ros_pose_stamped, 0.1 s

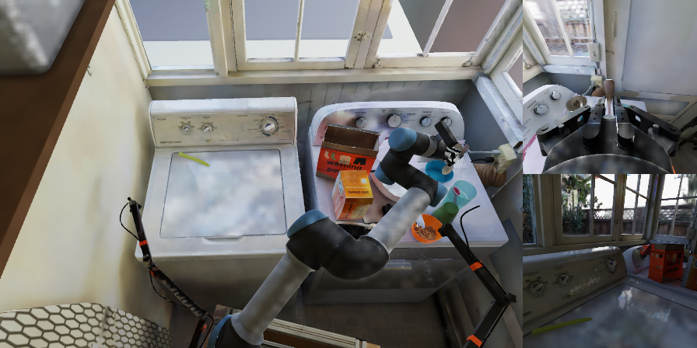R 686 -683 310, 15 -88 -45, -99 -16 -1, 13. Camera -60 4 1242, 58 1 -81, 0 -100 -1
pose: {position: {x: 0.6859, y: -0.6826, z: 0.3099}, orientation: {x: 0.645, y: -0.556, z: 0.403, w: 0.336}}
gripper: {position: 0.0132}

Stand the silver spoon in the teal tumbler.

pose: {position: {x: 0.6454, y: -0.7659, z: 0.2933}, orientation: {x: 0.635, y: -0.533, z: 0.429, w: 0.359}}
gripper: {position: 0.0000}
